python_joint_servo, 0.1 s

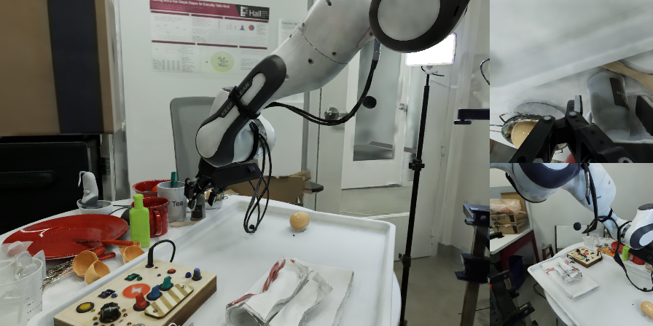R joints -10 82 -14 -54 18 160 0, 803 -271 46, 39 -18 -90, 41 91 0, 60. Camera 351 487 328, 38 -90 -18, -92 -39 1
arm.servo_j([-0.170, 1.426, -0.247, -0.945, 0.314, 2.799, 0.006])
arm.gripper.move(0.060)

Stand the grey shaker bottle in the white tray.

arm.servo_j([-0.175, 1.456, -0.250, -0.900, 0.313, 2.797, 0.010])
